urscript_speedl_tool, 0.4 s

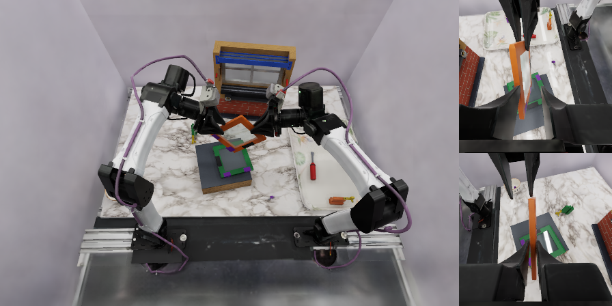R 84 648 465, -97 24 10, 13 10 99, 10. L -23 627 456, 92 37 -9, -9 -2 -100, 34. Camera 949, 0 87 50, 100 0 0

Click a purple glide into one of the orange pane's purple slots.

speedl(in_tool([0.005, -0.003, 0.007, 0.05, -0.10, -0.15]), a=5) # right
rq_move(255) # right
speedl(in_tool([-0.001, -0.001, 0.000, -0.01, -0.01, -0.01]), a=5) # left
rq_move(151) # left
